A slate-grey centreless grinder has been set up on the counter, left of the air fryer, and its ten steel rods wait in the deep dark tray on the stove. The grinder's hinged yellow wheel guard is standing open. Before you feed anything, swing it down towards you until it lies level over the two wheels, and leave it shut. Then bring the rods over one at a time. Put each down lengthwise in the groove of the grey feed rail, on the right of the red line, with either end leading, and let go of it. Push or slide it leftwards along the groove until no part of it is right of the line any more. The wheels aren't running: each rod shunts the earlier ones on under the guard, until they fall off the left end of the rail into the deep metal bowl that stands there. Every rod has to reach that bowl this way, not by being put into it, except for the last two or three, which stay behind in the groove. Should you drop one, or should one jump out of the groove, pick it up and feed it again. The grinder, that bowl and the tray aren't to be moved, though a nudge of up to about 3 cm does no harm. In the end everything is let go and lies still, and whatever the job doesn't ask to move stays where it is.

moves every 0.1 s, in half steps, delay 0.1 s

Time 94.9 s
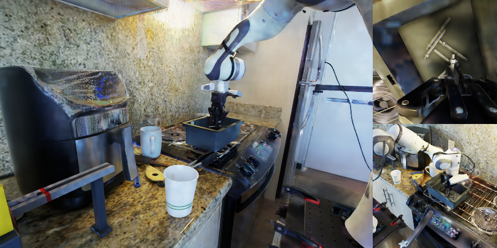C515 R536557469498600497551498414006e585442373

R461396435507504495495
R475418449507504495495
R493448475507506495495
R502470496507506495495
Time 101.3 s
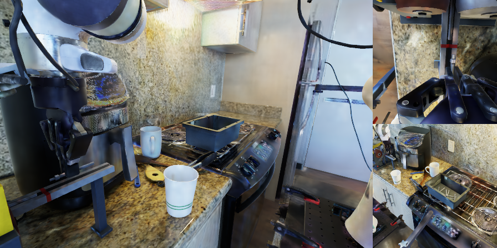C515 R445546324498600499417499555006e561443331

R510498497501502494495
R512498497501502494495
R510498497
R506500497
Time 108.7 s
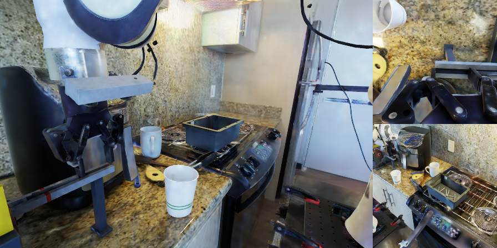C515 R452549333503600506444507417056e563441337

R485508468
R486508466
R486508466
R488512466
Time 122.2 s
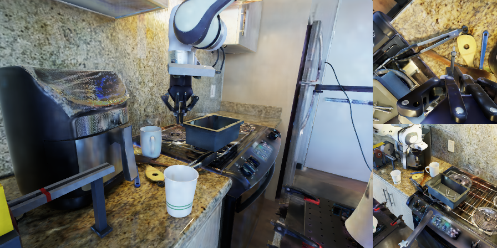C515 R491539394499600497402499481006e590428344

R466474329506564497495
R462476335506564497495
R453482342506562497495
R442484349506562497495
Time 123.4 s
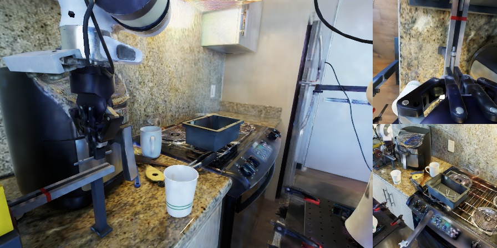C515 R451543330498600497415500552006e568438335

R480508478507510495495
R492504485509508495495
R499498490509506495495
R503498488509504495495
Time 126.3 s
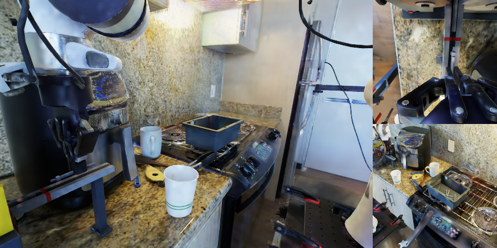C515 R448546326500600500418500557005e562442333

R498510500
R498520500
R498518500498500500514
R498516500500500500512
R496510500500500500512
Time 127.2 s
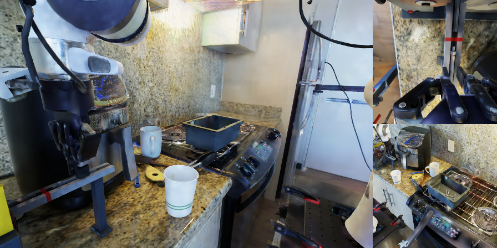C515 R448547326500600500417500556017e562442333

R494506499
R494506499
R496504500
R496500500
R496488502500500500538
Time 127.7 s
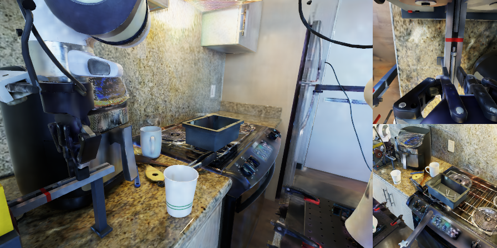C515 R448548326500600500417500556017e562442333

R498476504500500500538
R510470519500472498536
R524468535500446496527
R544470555503406492519
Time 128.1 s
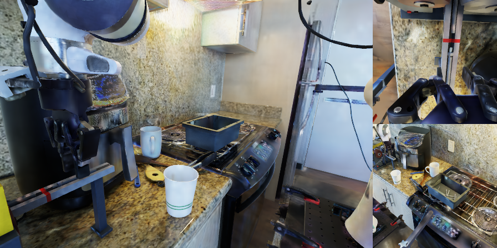C515 R447547327499600500412499548045e563442334

R560472573505378490510
R570478576505366490500
R566484557503394490500
R572486556503386490500
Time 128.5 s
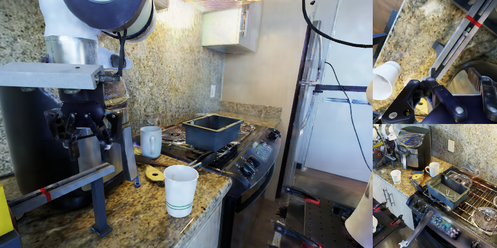C515 R451545337501600502400501492056e565440337

R571492550503376488500
R571496550503360488500
R564500543503378488500
R555502534503402490500
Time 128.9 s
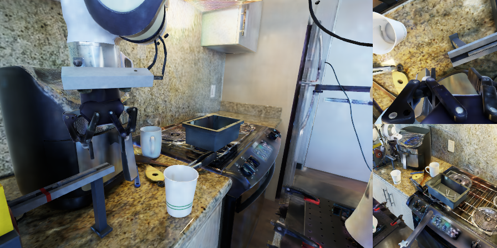C515 R457546345503600504424505435056e568438339

R540502516503438494500
R530502503502464496500
R519502494502482498500
R513502489502490500500
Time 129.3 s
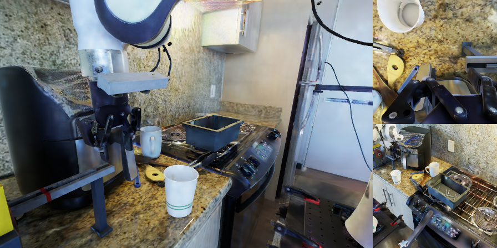C515 R460548346505600505442507419056e569438341

R507502489502494500500
R505504489502494500500
R501506488
R498508486
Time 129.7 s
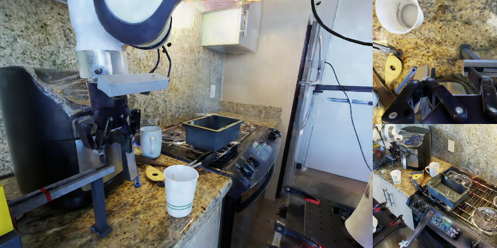C515 R460548344505600505443507418056e568438340

R496510485
R494508485
R495506489
R495506491
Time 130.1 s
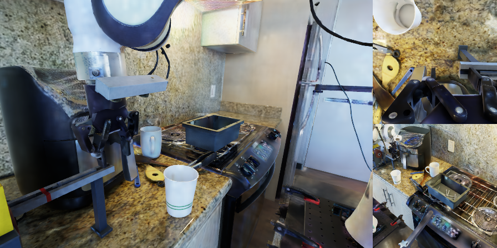C515 R459549343504600505444507417056e568438340

R497506494
R496506496
R496506496
R496506496
R498506496
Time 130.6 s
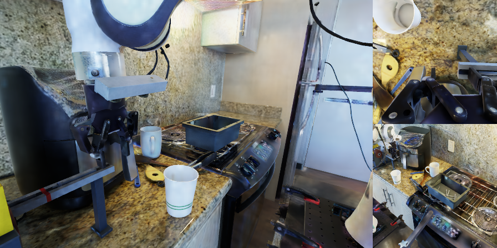C515 R459549342504600506445507417056e568438340

R498506498
R500506500
R500506500
R500506500
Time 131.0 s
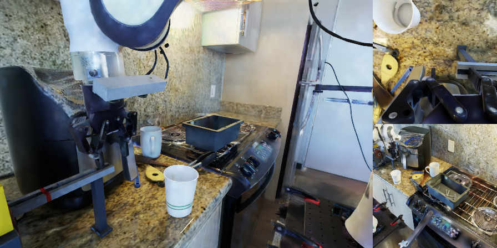C515 R458549342504600506444507417056e568439340

R502506502
R498508498
R496508496
R493508487
R490508481
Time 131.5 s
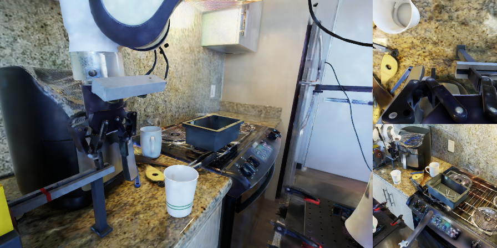C515 R458549341504600506444507417056e567439340

R488506477
R489508473
R487508470
R487510468
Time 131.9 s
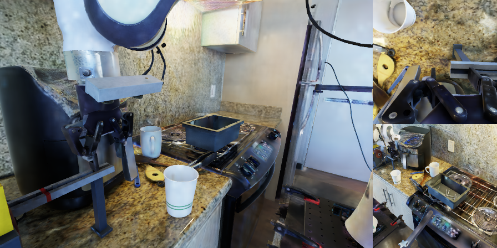C515 R456549339503600506444507417056e566440340

R489510469
R489510469
R489510469
R489512469
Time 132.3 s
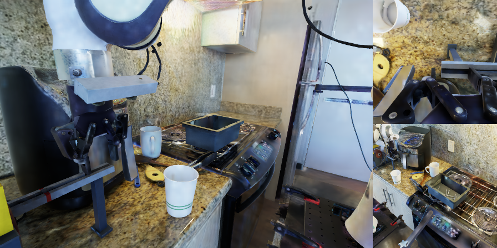C515 R454549335503600506444506417056e565441339

R490508467
R488508466
R488510466
R487512468
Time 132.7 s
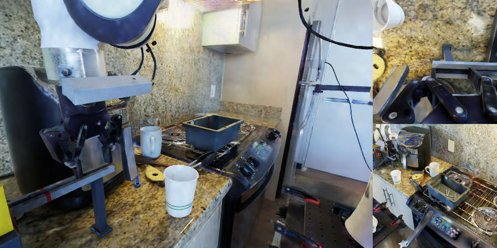C515 R452549332503600506444506417056e563442338

R487510468
R488510466e479518488
R484510462
R484512462
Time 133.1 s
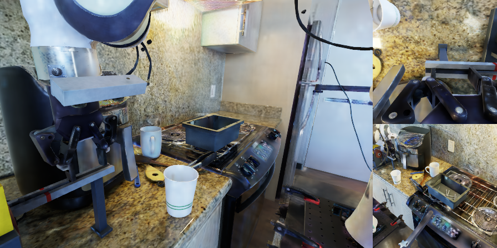C515 R450549329502600506444506417056e561443338

R486514466
R487514468
R487516470
R487514468
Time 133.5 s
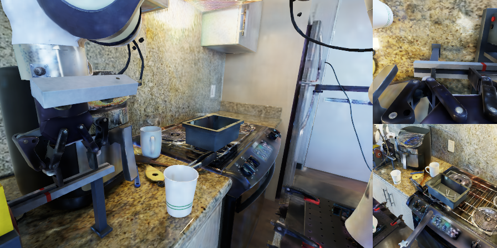C515 R447549325503600506444506417055e559445337

R487514468
R489516471
R491510473e481518488
R489508471
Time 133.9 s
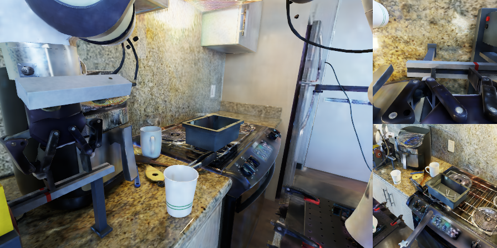C515 R445549322503600506444506418055e557447336

R489508471
R493510475
R496510483
R499504488
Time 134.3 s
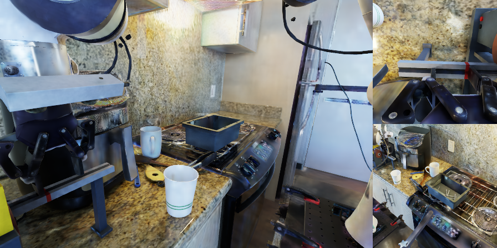C515 R444549319503600506444506417055e556448335

R503498490e491508491
R503498492
R500500500500500500500
hold
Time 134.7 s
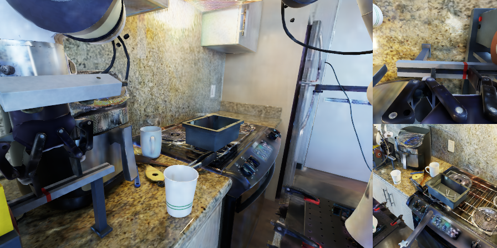C515 R443549319503600506444506417055e556448335

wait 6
R502484502
R504470504
R518448520
R535426534
R571422568500508500500
R608426594498514498500
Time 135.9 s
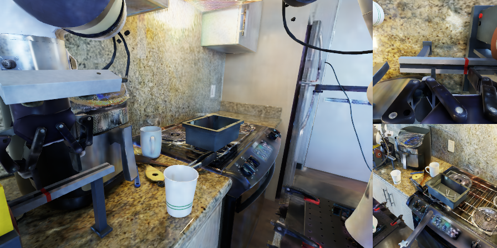C515 R443545322501600506442505419055e559446336

R644438620498520498500
R665450633498522500500
R670458637498524502500
R670464635498524502500
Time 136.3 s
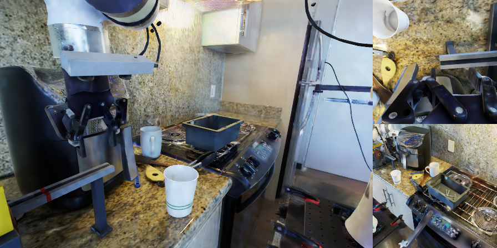C515 R458540342503600505432506427055e571437339

R664468635500526504461
R656472636500526504461
R646476637497526506463
R638478638497526506472
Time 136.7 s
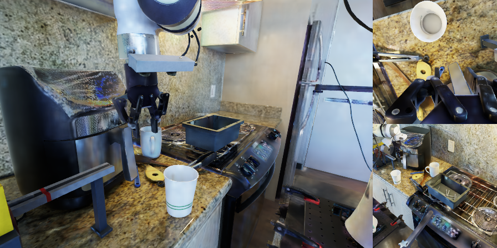C515 R478538365504600505421506439035e585429340

R630480641497526506482
R622482640497526506490
R614484639495524506500
R608486638495524506500
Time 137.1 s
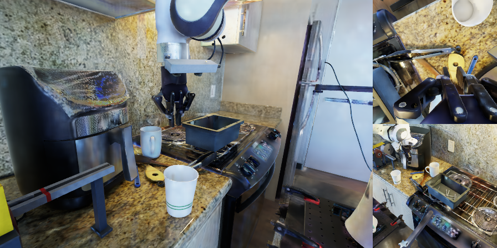C515 R494538389504600504412506452016e593427342

R603486640495524506500
R599486640497526508500
R597486639497526508500
R596488639495526508500
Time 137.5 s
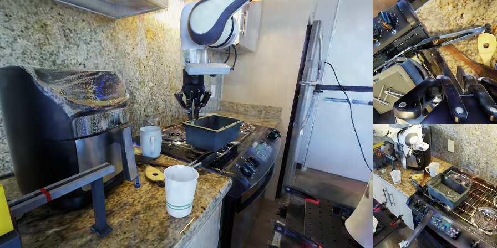C515 R509538414503600504406504467016e597426345

R591488641495524506500
R585490646495524506500
R578492651495524506500
R574494655496526504500
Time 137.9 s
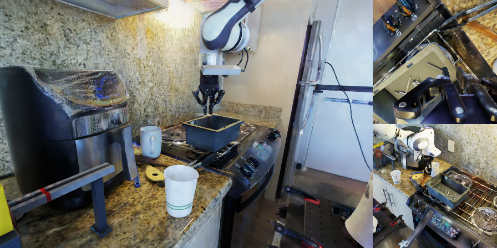C515 R525537436502600503402503482016e597428351

R572496655494524503500
R572496653494524503500
R563494638492520503500
R557492623492518501500
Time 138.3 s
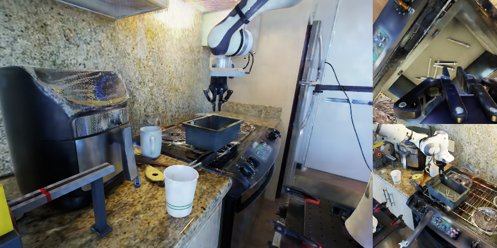C515 R538538460501600503400501497016e594431360

R540490593494514501500
R525488569494508501500
R513488544494504503500
R507486529494502503500
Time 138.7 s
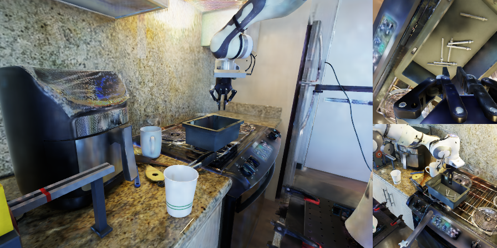C515 R544539473502600503400502506016e592435367

R502484514494500503500
R502484504494498503500
R498484498494496503500
R499484494494496503500
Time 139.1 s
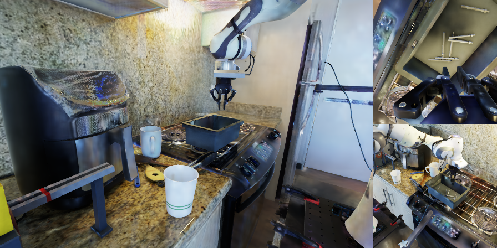C515 R545539476502600503400502507016e591437370

R499484492494496503500
R501484492494496503500
R501484494496496504500
R502488496
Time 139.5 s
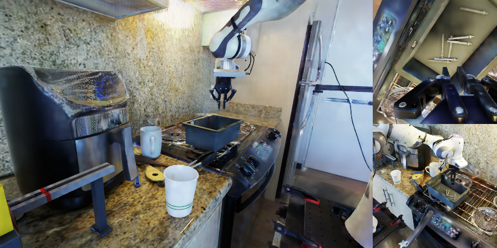C515 R544538476501600501400501506016e591437370

R502494496
R501496494
R501498494
R498498496
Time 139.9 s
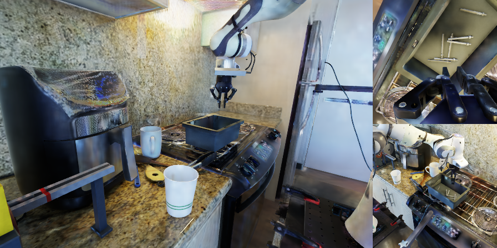C515 R545537476500600500400500505016e591437370

R498498496
R498498496
R498498496
R498498496
R498498496
R500500496
R500500496
R500502496
R502502496
R502502496
hold
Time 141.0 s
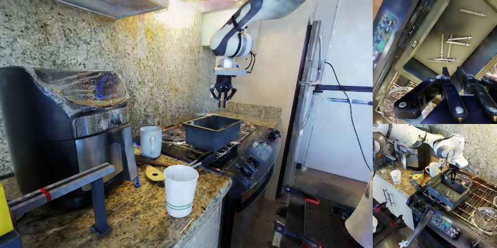C515 R545537475500600500400500505016e591437370

hold
hold
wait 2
R502528502
R504558502500502500500
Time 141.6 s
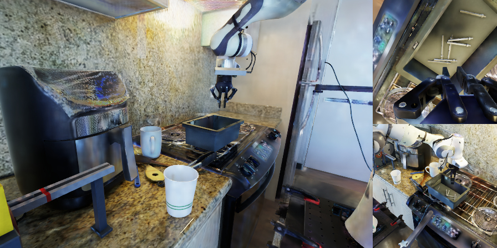C515 R545538475500600499400500505016e591437370

R504600502500504500500
R503634506
R499650510
R496650514
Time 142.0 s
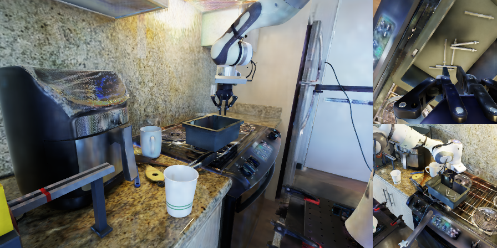C515 R546552473501600499400501507016e589439372

R496630518
R496608520
R496576520
R496554520
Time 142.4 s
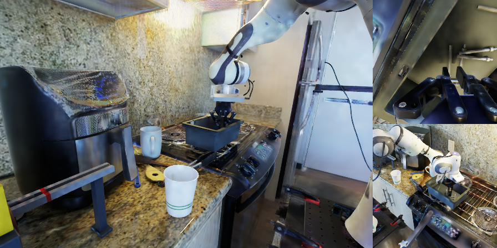C515 R546569472501600498400501508016e586444377

R494538519
R494534517
R494534517
R496536518
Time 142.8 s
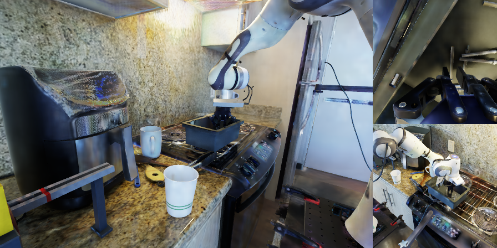C515 R546573473501600499400501508016e585446379

R496532516
R498524516
R496518516
R496514516
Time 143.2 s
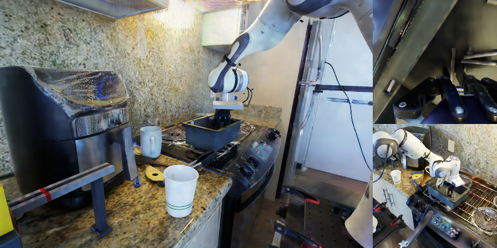C515 R546575473501600499400501508016e584447380

R496514516
R496514516
R496514516
R496510514
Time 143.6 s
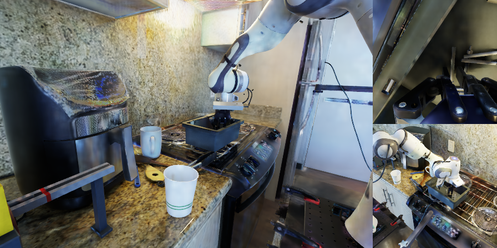C515 R546576473500600499400501507016e584447380

R497506512
R495502508
R497502506
R498502504
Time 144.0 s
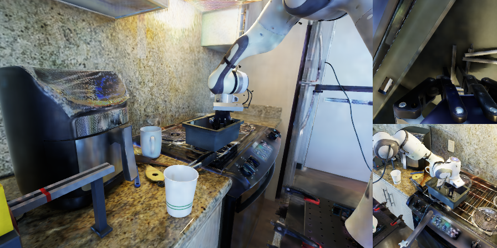C515 R546576474500600499400500507016e584448381

R498502504
hold
hold
hold
hold
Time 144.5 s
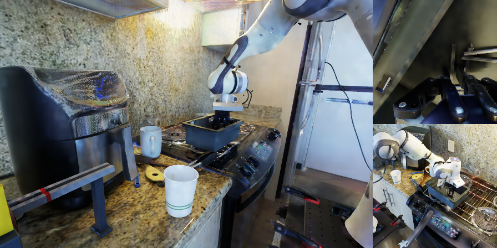C515 R546576475500600500400500507016e584448381

R500502500500500500484
R500502500500500500484
R500502500500500500486
R506502499500502498495
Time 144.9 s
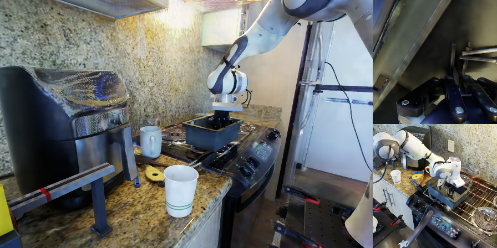C515 R545576475500600500400500507005e584448381

R506502499500502498495
R506502499500502498495
R506502499
R506502499
R506502499
R506502499
R506480499
R506460499
R499418490
R490378477
R464342442
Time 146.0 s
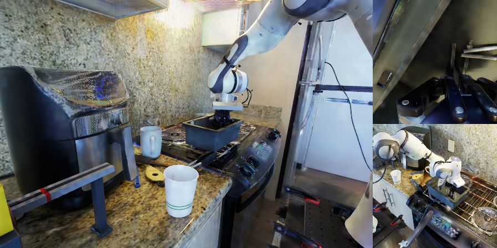C515 R545573476500600500400500508005e584446379

R446322408500498498495
R430332370500484498495
R427352343500472498495
R429390321500450498495
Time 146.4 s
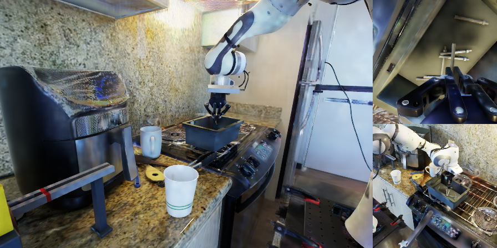C515 R534551465500600500400500502005e588438369

R432420312500434498495
R435446306500416498495
R437460306500404498495
R438464308502398500495
